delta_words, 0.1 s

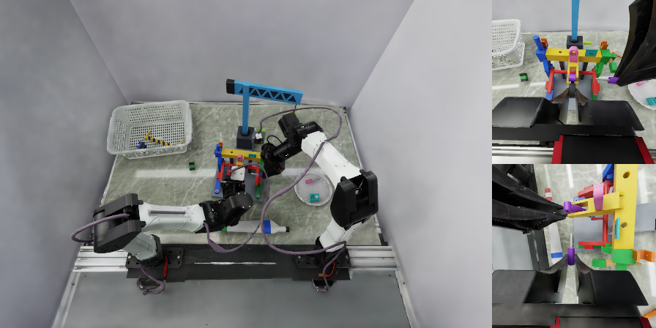R 84 781 418, -72 67 -15, 14 36 92, 14. L -14 795 398, 11 22 97, 99 -3 -10, 14. Camera 952, 2 86 50, 100 -2 0

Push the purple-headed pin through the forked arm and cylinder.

R right 0 tipaway 0 close 14 L left 1 down 10 near 2 tipnear 1 cw 1 tipleft 1 close 14
